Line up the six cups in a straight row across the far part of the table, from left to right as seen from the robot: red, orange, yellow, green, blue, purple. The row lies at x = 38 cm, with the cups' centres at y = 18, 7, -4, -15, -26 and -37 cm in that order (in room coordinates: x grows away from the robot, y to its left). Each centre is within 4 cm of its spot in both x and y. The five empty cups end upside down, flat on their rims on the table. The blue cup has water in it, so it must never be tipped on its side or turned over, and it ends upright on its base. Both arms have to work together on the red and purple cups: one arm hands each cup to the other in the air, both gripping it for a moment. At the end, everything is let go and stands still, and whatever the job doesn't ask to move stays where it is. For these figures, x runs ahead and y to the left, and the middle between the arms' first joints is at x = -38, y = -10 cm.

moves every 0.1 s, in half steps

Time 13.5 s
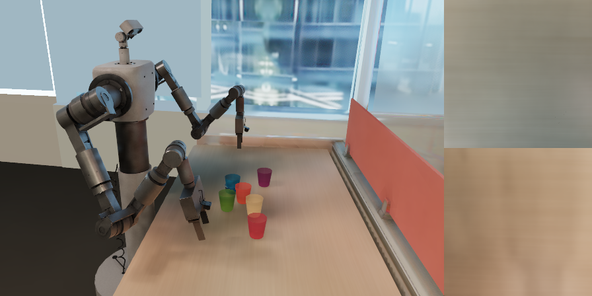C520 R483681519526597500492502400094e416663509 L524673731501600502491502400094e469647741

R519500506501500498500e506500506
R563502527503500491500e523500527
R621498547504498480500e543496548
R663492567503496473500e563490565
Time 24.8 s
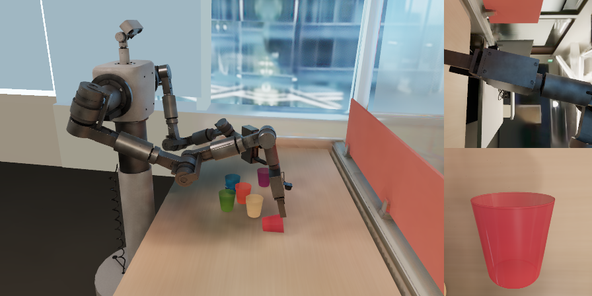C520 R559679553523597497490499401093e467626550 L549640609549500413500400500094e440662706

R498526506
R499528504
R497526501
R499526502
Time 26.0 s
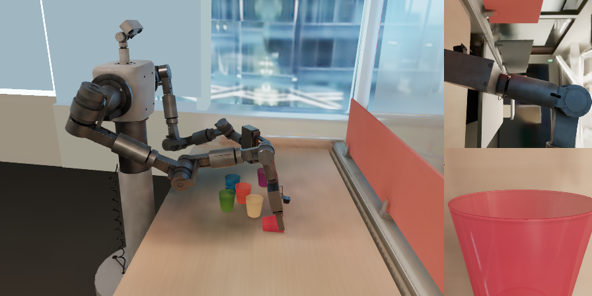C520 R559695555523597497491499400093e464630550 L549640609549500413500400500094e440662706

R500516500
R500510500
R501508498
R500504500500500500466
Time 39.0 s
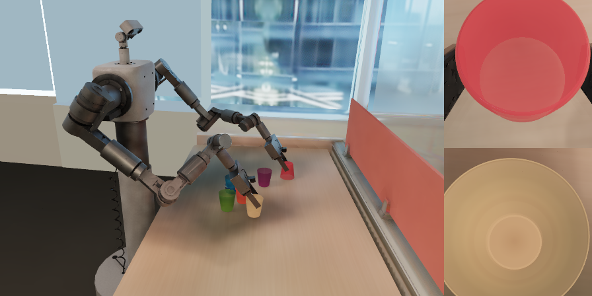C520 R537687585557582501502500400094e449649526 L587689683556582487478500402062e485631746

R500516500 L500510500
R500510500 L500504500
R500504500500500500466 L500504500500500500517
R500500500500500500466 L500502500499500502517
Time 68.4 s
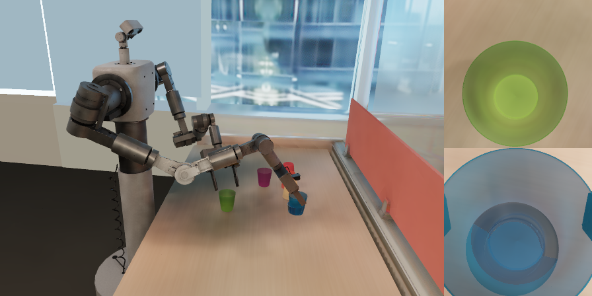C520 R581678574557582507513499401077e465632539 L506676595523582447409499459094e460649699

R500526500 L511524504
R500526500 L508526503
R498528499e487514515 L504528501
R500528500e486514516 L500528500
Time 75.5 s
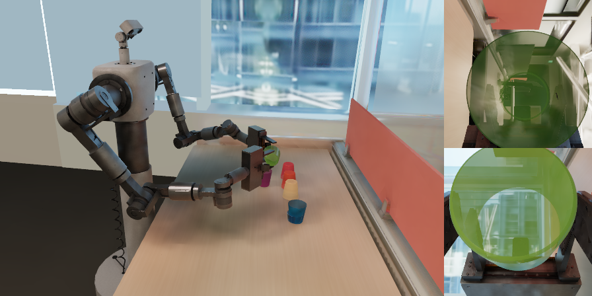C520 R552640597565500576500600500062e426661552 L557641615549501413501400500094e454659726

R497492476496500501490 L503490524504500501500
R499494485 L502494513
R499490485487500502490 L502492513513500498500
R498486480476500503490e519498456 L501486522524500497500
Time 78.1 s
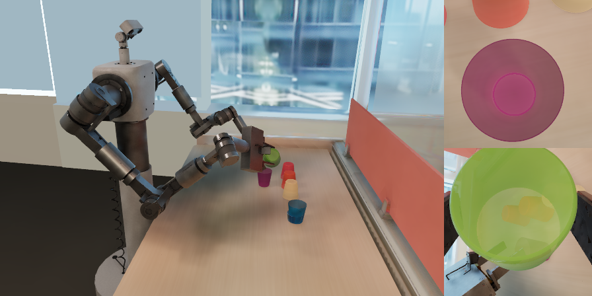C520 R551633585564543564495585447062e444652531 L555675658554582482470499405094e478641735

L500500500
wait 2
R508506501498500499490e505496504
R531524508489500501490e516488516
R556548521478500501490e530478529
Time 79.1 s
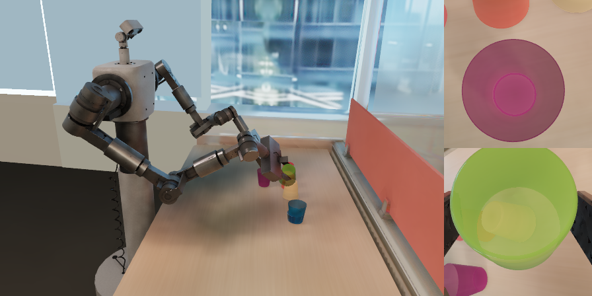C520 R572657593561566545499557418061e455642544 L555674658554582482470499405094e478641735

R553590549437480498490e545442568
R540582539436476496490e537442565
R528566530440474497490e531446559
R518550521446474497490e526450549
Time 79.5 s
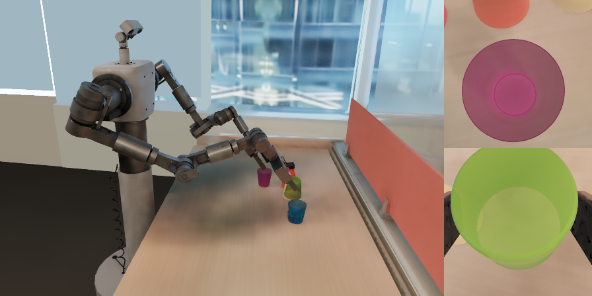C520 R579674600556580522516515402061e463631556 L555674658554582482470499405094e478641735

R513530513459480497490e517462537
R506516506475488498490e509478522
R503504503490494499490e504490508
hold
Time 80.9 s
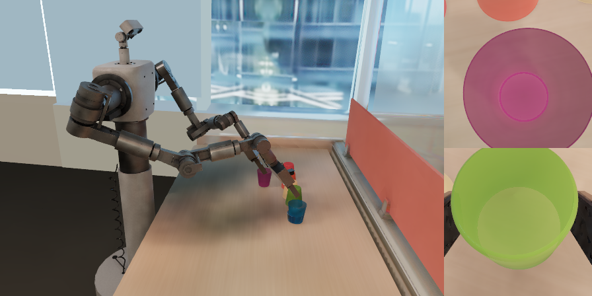C520 R580684601556582513524499403061e463628561 L557682660554582482470499405094e473646734

R497528501 L500526500
R497522501 L500526500e483516488
R500518500 L500524500e482516485
R500510500 L499518497
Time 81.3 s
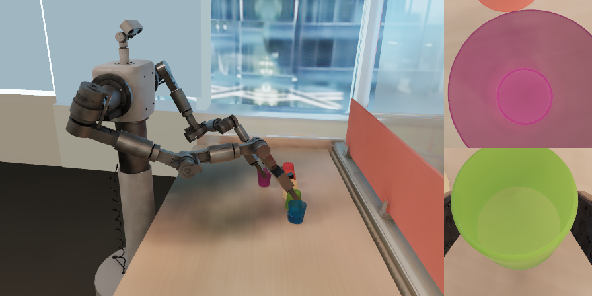C520 R580689601556582513524499403061e463629561 L557687660554582482470500405094e470648733

R500506500 L498510499
R500502500500500500517 L500504500500500500466
R500500500500500500517 L500502500500500500466
R500502500500500500508 L500500500500500500484
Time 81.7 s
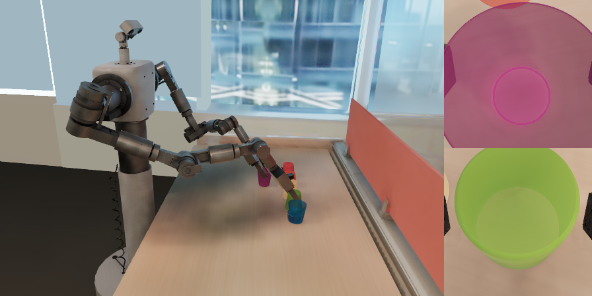C520 R580689601556582513524499403078e463629561 L557688660554582482470500405077e470649733

L500500500500500500484
L500500500500500500484
hold
R500490500 L500490500
R500480500 L500480500
R497466501508502501500 L501468496493498502490
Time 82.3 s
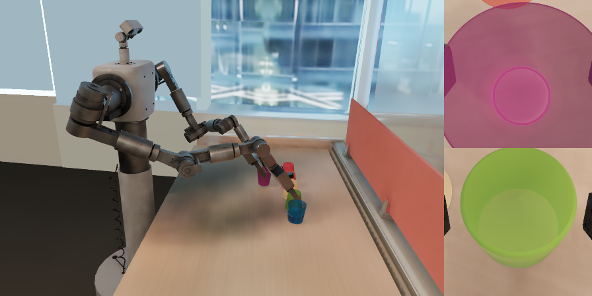C520 R580686602556582514524500403078e463629560 L557686660554582482470499405077e470648733

R496458501515504501500 L503458491486498504490
R494460500525504502500 L506458483475498504490
R490464499533506503500e492522468 L505462478468496506490
R488466498535506503500 L506464470466496508490
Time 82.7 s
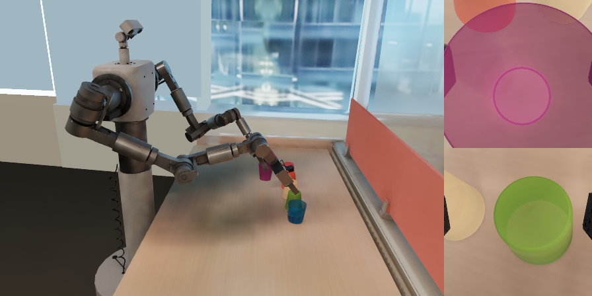C520 R579677603556578528521520404078e461633557 L558677655551579468472480406077e471648734

R485468499535506503500 L509466467466496508490
R484466499537506504510 L509464465464496507490
R483466501537506504510 L508464463464496507490
R484464499535508503500 L508464463464496507490
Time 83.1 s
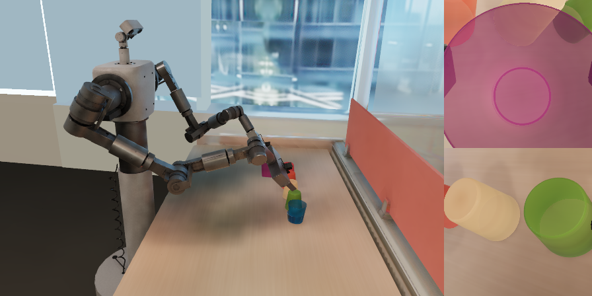C520 R575669603556569545516545412088e457638553 L560669649549571450477455414077e469649734

R483464501535506503500 L508464463464496507490
R483464501537506504500 L510464463466496508490
R484464499537506502500 L508464463465496510490
R483464501537506502500e477526486 L508462463463496509490
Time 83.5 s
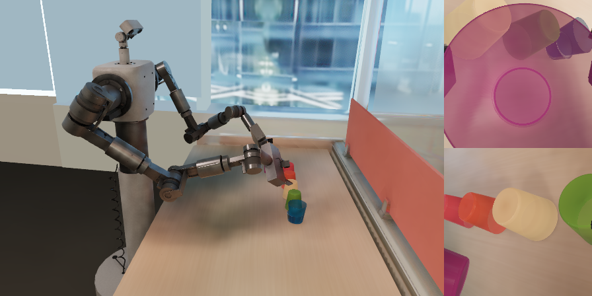C520 R572661603557556560512567427088e453643552 L562661641547558434482433428077e467651732

R483464501537506504500e477524486 L510464463464496507490
R485464499535506503500 L509464465464496507490
R485464499535506503500 L508464465464496507490
R483464501535506503500 L510462463466496508490
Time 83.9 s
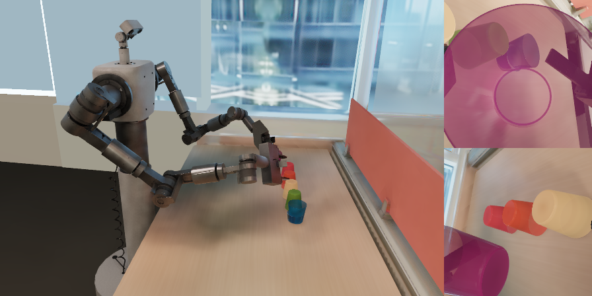C520 R569654603558542569508582443088e449647550 L564654634546543423487417446077e464653729

R483464501537508504500 L510462463466496508490
R485466501537506504500 L509464465464496507490
R485468501537506504500e472520503 L506468468464498507490
R487470500537506502500e471520505 L505470472464498507490
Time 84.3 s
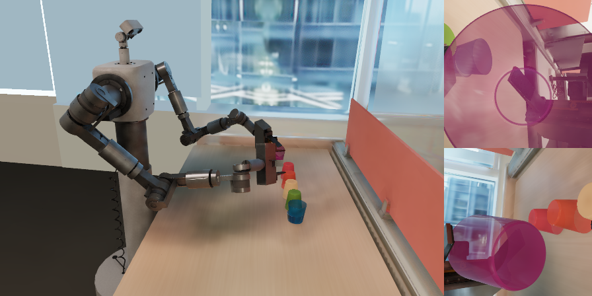C520 R565645603561521576503596471088e442651553 L566645626547522414494404472077e461654724

R488476498535506501500 L506474477463496509490
R492480499535506503500 L506480481465496510490e489508503
R492484504533506503500 L505484485468496508490e493506508
R496490501524504504500 L503490492477496505490
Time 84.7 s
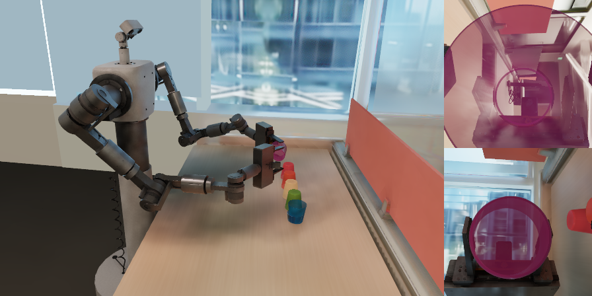C520 R564641603564504576501600494088e437653557 L567641622548504412499400495077e458656723

R497494501516502503500e487510494 L501494496484498503490
R500498500508502501500e492510487 L501498498493500502490
hold
hold
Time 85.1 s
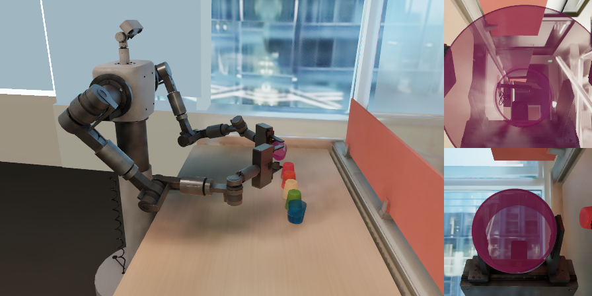C520 R563640604565500576500600500088e436654557 L567641622549500413501400500077e458656722

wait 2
R496498507 L500500494
R493498515 L499500485
R494500519 L497500482
R495500522 L498500480e507496504
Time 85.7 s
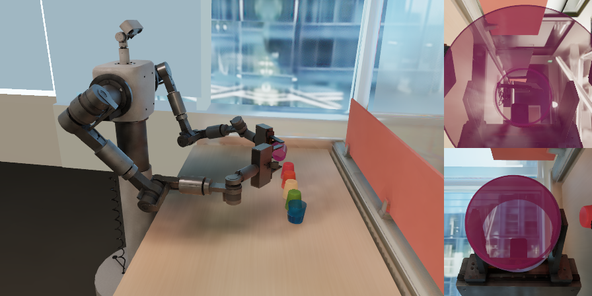C520 R562640606565500576500600500088e434655558 L566641619549500413501400500077e458656721

R497498516e496506488 L499500485e511496512
R499500510e497508482 L499500491
R501502504498500499460
R500500500500500500460
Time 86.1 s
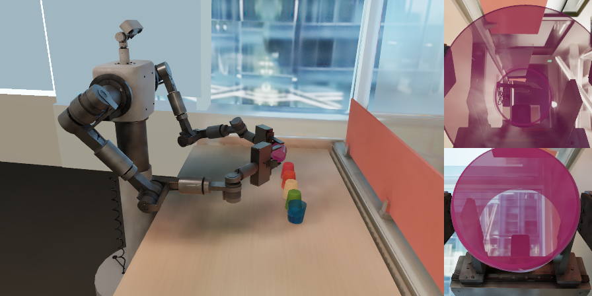C520 R562640609565500576501600499066e434655557 L566641617549500413501400501077e458656722

R499500502500500500474
R500500500500500500482
R500498500500500500482
R500500500500500500482
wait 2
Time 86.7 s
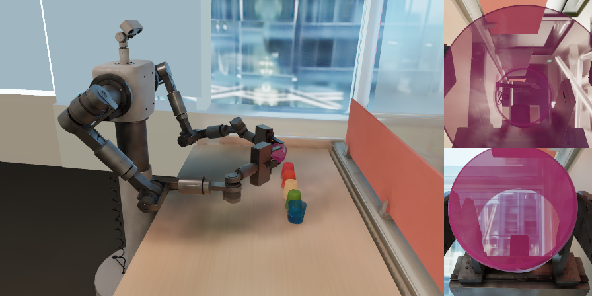C520 R562640609565500576501600499062e434655557 L566641617549500413501400501077e458656722

L500500500500500500519
L502500501500500500519
R499500491 L501500509500500500508
R499500485 L501500515e507498530
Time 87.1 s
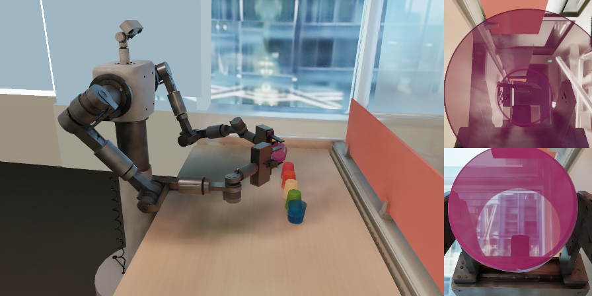C520 R562640608565500576500600499062e434656557 L566641617549500413501400500094e459656722

R499500478e499508470 L503500522e508498534
R497500476e499508466 L504500525
R499498472496500501490 L503496524503500499500
R497492476 L501490523504500499500
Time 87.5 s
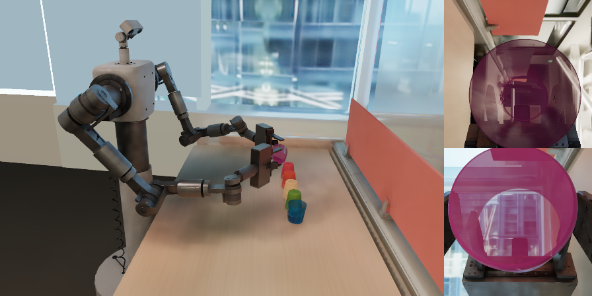C520 R562640602565501576500600499062e434657551 L567641622549501413501400500094e460655728

R498496487 L501494515
R499492485487500500490 L501492515513500498500
R499486478474500502490 L502486520524500497500
R500482475468500502490 L504482525532500494500
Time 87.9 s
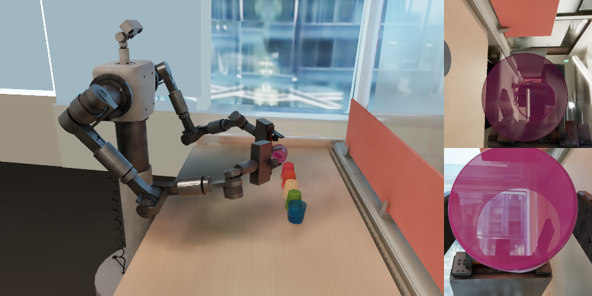C520 R561637599565511575498599487062e436656546 L567638626549511413501401488094e463653731

R499484477463500503490 L503484524535500495500
R500484475461500502490 L503484524537500496500
R498484474463500503490 L505484523537500496500
R499486477466500501490 L506484521535500495500
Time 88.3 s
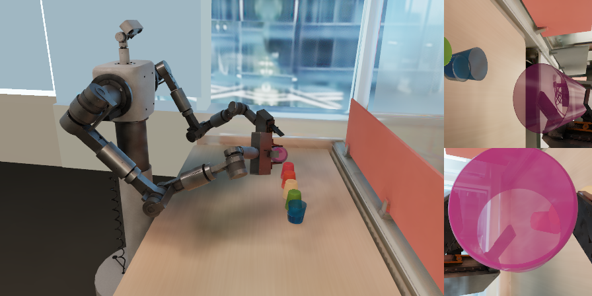C520 R560634594564532570496592461062e444652538 L568636631549533419498408462094e470648733

R501488479466500501490 L504484518533500496500
R501492485476500503490 L502490513522500497500
R501492490485500501490 L501494509514500496500
R501498496492500499490 L501498504507500498500
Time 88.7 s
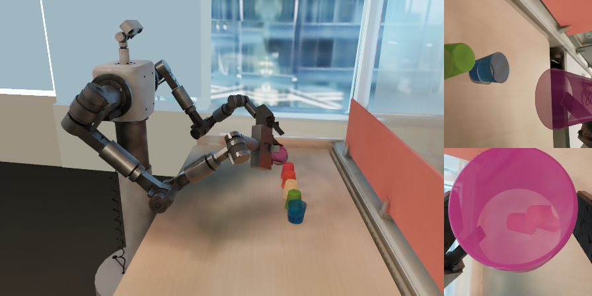C520 R560633592563543564495585448062e449648534 L568634633550543425496415448094e476643733

hold
hold
hold
R504506495496500499490e501500503
R517522480486502497490e505496504
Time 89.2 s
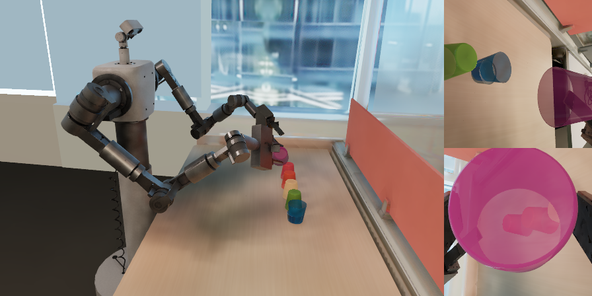C520 R561635590564545562496583444062e450648534 L568634634550544425496415448094e476642733

R534544461472504497490e510492508
R544562443460504495490e515488513
R547574429451504496490e516484516
R542582417443502500490e520482517
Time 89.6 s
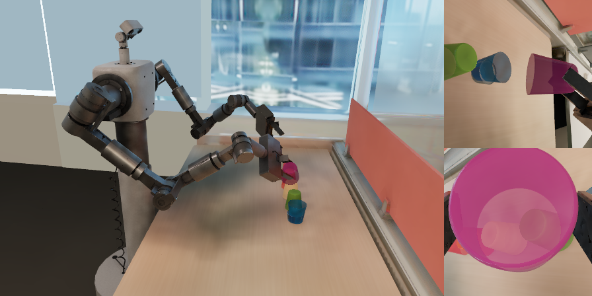C520 R571649576567560542496560420062e453645537 L568634634550544425496415448094e476642733

R537582409440498503490e522478518
R527576406439494505490e521478520
R516570408442492508490e519480519
R507558416448492510490e518480516
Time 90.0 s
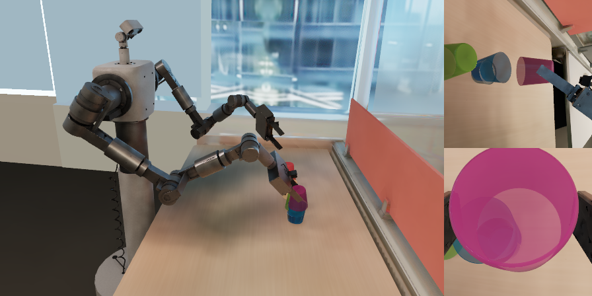C520 R575665556563576515499520402062e456641540 L568634634550544425496415448094e476642733

R502544429456490511490e515482513
R499530447467492510490e513486511
R498518468481496506490e508492507
R499506489493498502490e503496503
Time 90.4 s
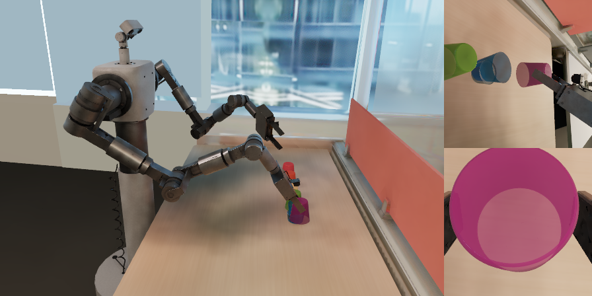C520 R575671546558582501503500400062e458639542 L568634634550544425496415448094e476642733

hold
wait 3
R500510500
R499518502
R502524501
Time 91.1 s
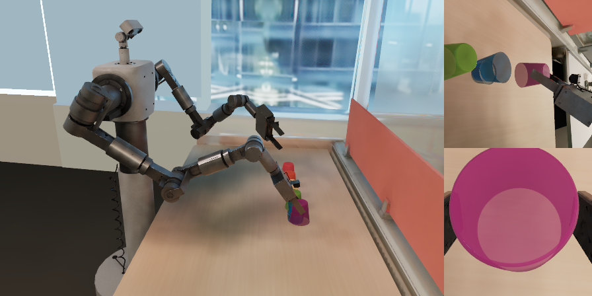C520 R575673546558582501503499400062e458639542 L568634634550544425496415448094e476642733

R500528500
R500528500
R500528500
R500528500
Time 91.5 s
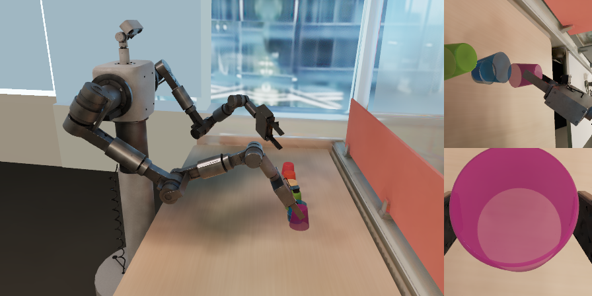C520 R576678546558582501503499400062e456641542 L568634634550544425496415448094e476642733

R500528500
R498526499
R498528499
R500528500
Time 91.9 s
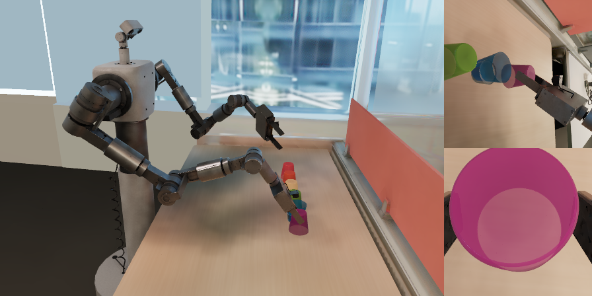C520 R575684547558582502503500400062e455642542 L568634634550544425496415448094e476642733

R500528500
R499522502
R500518500
R500512500
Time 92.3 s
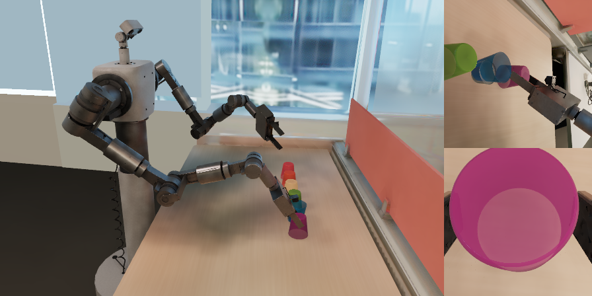C520 R575688547558582502503500400062e454643542 L568634634550544425496415448094e476642733

R500508500
R500504500500500500516
R500502500500500500516
R500500500500500500508
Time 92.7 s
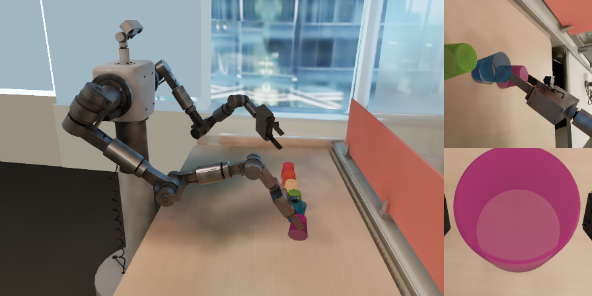C520 R575689547558582502503500400077e454644542 L568634634550544425496415448094e476642733

hold
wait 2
R500490500
R500480500
R500462500
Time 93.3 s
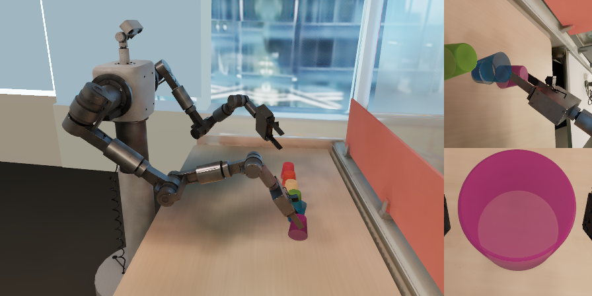C520 R575687547558582502503500400077e454643542 L568634634550544425496415448094e476642733

R500444500
R487436500500500500516
R474436502500500500516
R456438504500500500505
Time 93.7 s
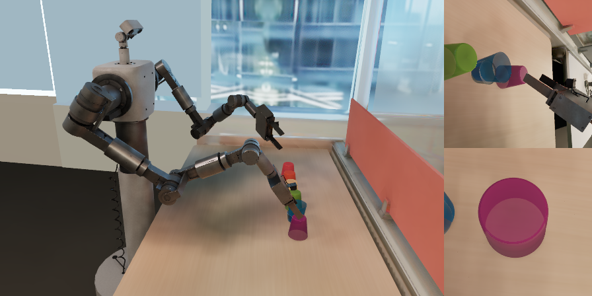C520 R571673546558582501503499400094e455642543 L568634634550544425496415448094e476642733

R444440504
R443452506
R448460506
R461474504
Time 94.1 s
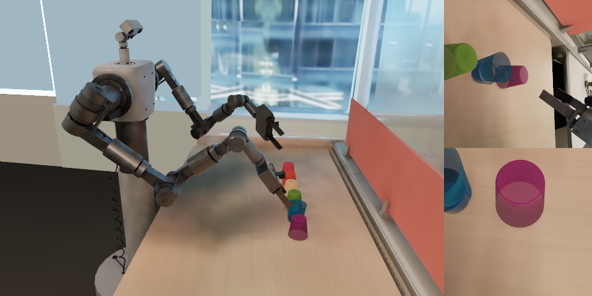C520 R561663547558581501503499400094e452644544 L568634634550544425496415448094e476642733

R476486503
R489494503
R497498501
hold
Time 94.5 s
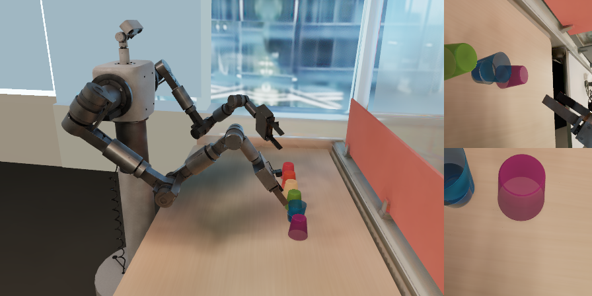C520 R558662548558582501503499400094e452645544 L568634634550544425496415448094e476642733

hold
hold
hold
hold
